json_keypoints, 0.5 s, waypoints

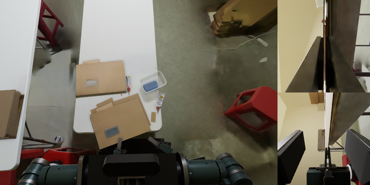R 176 -106 18, 60 80 0, 0 0 -100, 44. L 179 94 7, 98 -17 0, 1 1 -100, 2. Camera 61 -16 1291, 33 -2 -94, -3 -100 1
{"right": {"points": [104.5, -202.2, 17.4, 175.9, -105.8, 49.7, 175.9, -105.7, -14.7]}, "left": {"points": [60.9, 115.1, 6.7, 179.1, 94.3, -3.6, 179.0, 94.2, 18.1]}}

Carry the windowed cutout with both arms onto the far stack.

{"right": {"points": [118.1, -186.3, 7.1, 189.7, -90.2, 34.9, 190.0, -90.0, -19.2]}, "left": {"points": [59.6, 114.2, 7.0, 177.8, 93.5, -2.8, 177.7, 93.3, 17.2]}}
